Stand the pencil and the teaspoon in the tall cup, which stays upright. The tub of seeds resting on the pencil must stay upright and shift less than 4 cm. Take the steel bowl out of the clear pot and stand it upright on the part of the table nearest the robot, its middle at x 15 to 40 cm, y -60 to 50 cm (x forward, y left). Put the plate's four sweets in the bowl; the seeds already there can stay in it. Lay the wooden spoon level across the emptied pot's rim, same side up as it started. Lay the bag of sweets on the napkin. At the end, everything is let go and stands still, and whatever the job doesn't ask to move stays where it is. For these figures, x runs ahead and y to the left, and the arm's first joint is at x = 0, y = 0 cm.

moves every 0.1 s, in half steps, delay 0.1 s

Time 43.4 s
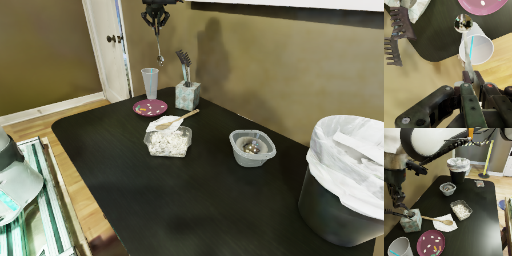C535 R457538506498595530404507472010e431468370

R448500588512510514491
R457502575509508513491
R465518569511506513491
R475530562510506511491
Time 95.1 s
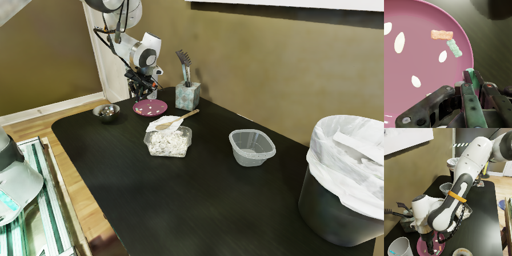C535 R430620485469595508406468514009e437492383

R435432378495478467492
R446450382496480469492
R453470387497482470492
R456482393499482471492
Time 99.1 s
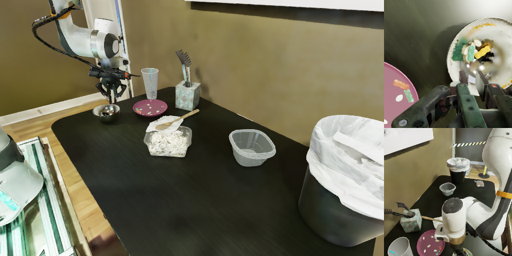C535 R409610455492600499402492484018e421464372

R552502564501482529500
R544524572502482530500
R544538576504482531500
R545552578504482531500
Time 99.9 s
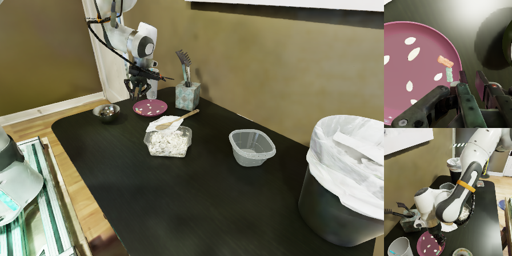C535 R433612471473596495409473469018e438482377

R494554543505488524500
R486552536506488521500
R485550532505490520500
R486544527506492517500
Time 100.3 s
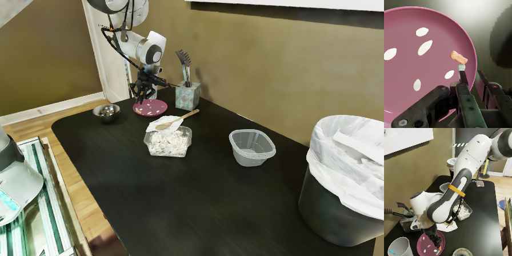C535 R435618474467594494412467466018e441491380

R487538524506492517500
R486532522505492515500
R486530521504492513500
R484522512502494513500
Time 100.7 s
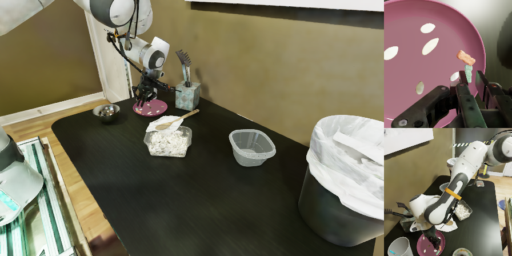C535 R435623476462592493415463463018e443498382

R482514504499496512500
R481510503500496509500
R481508507502496508500
R482508509504496507500
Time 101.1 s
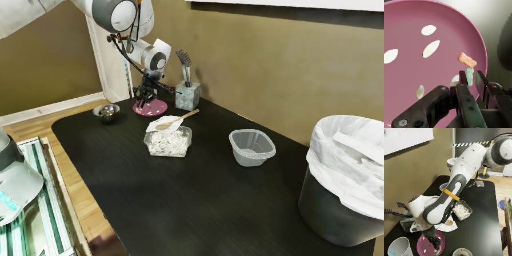C535 R435625476460591492416460464018e443500382

R482508509504496507500
R484510508504496507500
R484510508504496507500
R487510506503496505500
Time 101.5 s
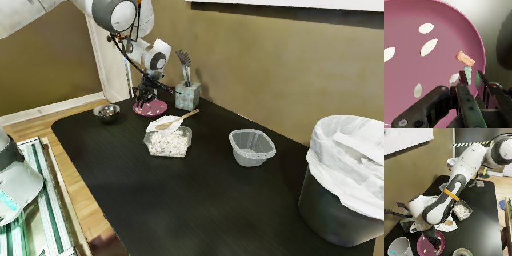C535 R434624476459591492416459463018e443500382

R496510504
R501508502
R503504501
hold
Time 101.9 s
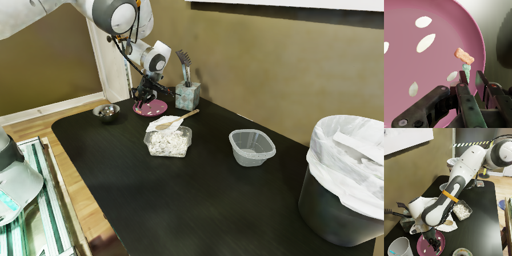C535 R432626477457590492418458461018e443502383

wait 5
R499506503502500499500
R496512506504500498500
R495518509505500497500
R493522508506500499500
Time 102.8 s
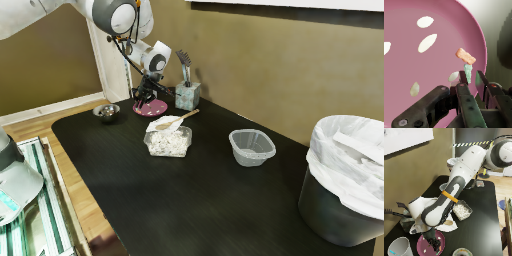C535 R432626477457590492418458461018e442502384

R494526510506502499500
R495522509505502497500
R497514504504502498500
R496508497500502500500
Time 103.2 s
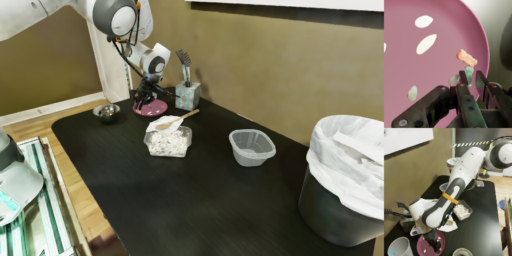C535 R431628477457590492418458461018e442503384

R496506497
R496506497
R496506497
R496506497
R496506497
R496506497
R496506497
R496504497
R499504498
R500504500
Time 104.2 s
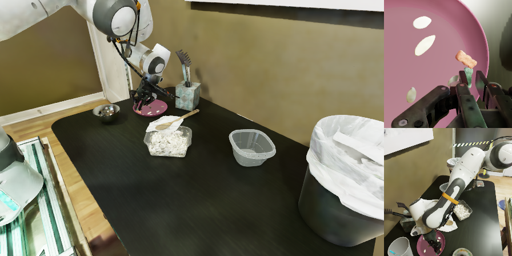C535 R431629476457590492418457461018e442503384

hold
hold
hold
hold
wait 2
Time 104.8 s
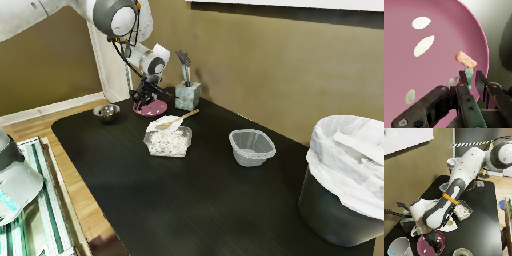C535 R431629476457590492418457461018e442503384

hold
hold
R502502499499500498483
R501502497499500498483
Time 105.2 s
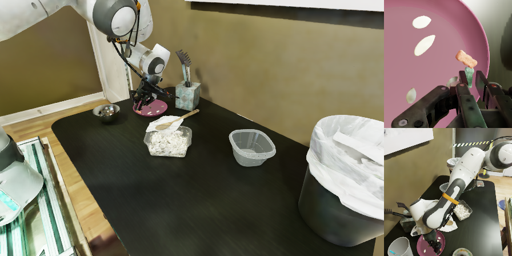C535 R431629477457590492418457461018e442503384

R501500497499498498486
R499498498499498498492
R499498498499498498492
R499498498499498498492
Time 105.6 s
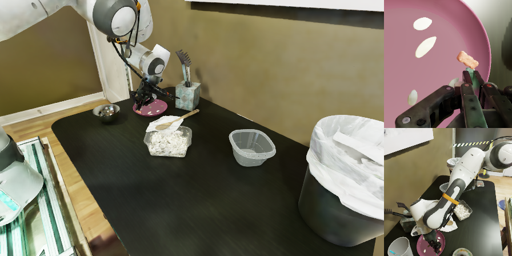C535 R431630477457590493418458462009e442503384

hold
hold
hold
hold
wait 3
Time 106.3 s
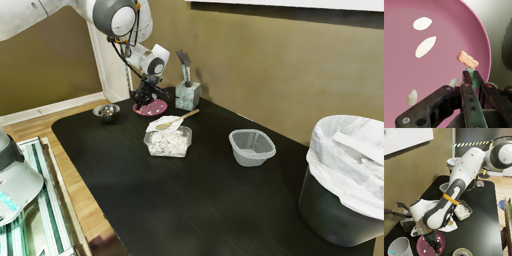C535 R431630477458590493418458461009e442503384

hold
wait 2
R513472500500498500492
R525446505501496497492
R511414490505486488492
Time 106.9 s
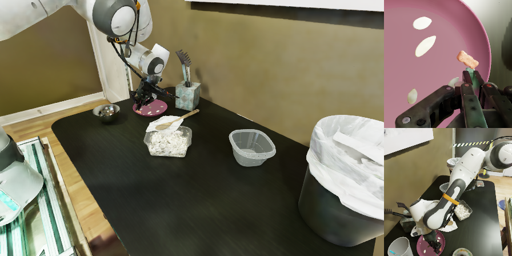C535 R431629477458591493418459461009e442502384

R490390476508476480492
R453384445510466475492
R424390424513462471492
R414414413514464471492
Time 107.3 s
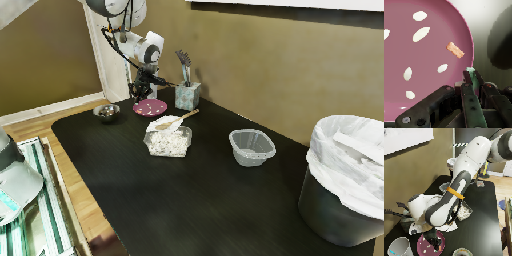C535 R429617476467594492419468451009e439491381

R419436408514468473492
R427452411513472476492
R432472417514474478492
R434484426514474478492
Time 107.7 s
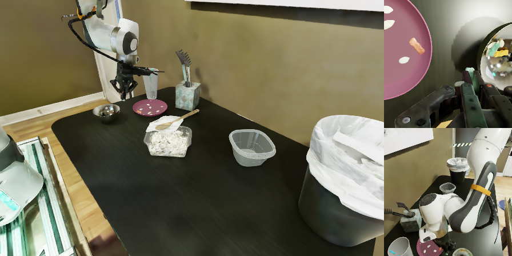C535 R417609464482598493425481437009e430473376

R430492432514476478492
R435512445515476477492
R438528457518476478492
R450532471517480480492
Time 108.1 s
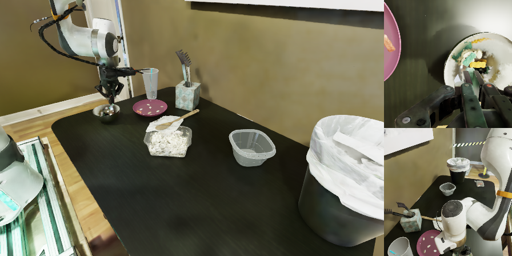C535 R408611454492600496431491428009e423466373

R466538486513486489492
R482538500509494496492
R492536511506498499492
R494538519
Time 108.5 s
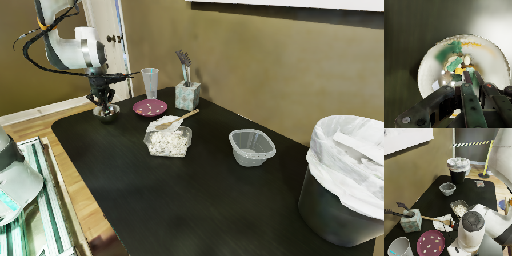C535 R401618448500600501437501422009e416465375

R490538521
R486536522
R486532525
R485528528
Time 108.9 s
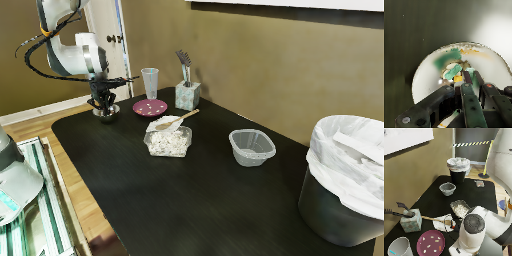C535 R402622446501600501437501422009e416467377

R486520531
R488514526503498501492
R490510521501498502492
R490508521499498503492
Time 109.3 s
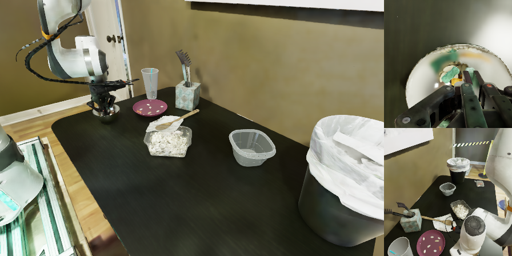C535 R401624446501600501437501422009e416468379

R490508521499498503514
R490506521499498503510
R491506522499498503509
R491506522
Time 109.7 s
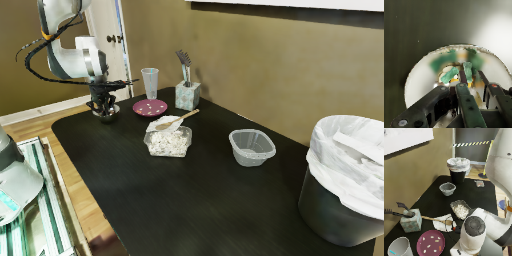C535 R401625445501600501437501422019e416469379

R492506520
R494506514
R497504508
hold
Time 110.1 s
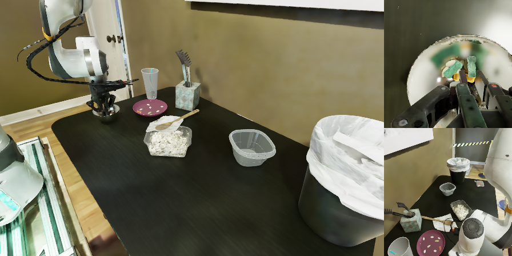C535 R400625448500600501438501422018e416470380

hold
R503498496
R503496496
R500496496
